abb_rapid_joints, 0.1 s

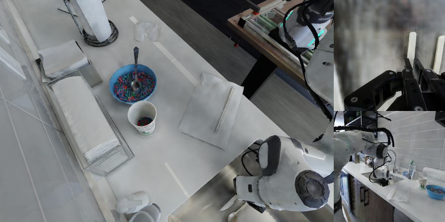R joints 23 72 10 -73 -22 147 41, 605 370 21, 6 -1 -100, -5 100 -1, 10. Camera 837 218 739, -24 -37 -90, -83 55 0
MoveAbsJ [23.3,72.3,10.1,-73.2,-21.6,147.1,40.6], vmax, fine, tool0;
g_MoveTo 9.8;

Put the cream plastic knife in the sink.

MoveAbsJ [22.9,71.6,10.6,-74.3,-21.3,147.1,40.4], vmax, fine, tool0;
g_MoveTo 0.0;
